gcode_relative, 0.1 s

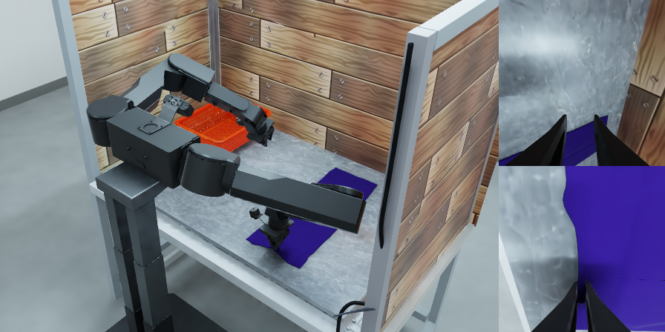R 237 -255 30, -3 3 -100, 100 1 -3, 8. L 571 45 154, 50 2 -86, 86 3 51, 29. Camera -787 -993 1208, 64 53 -56, 64 -77 0

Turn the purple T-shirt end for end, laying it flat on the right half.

T1 G91 G1 X2.4 Y-4.7 Z-0.3 A-0.2 B-0.4 C-0.3 S0.0
T2 G91 G1 X0.0 Y0.0 Z0.0 A0.0 B0.0 C0.0 S29.8
